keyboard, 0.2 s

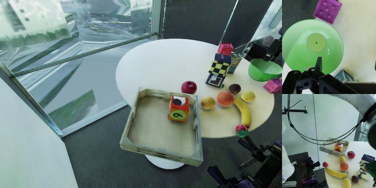R 637 359 592, -1 100 -2, -86 -1 -51, 88. Camera 518, 0 72 69, 100 0 0

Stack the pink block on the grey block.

> d20 f14 s16 e6
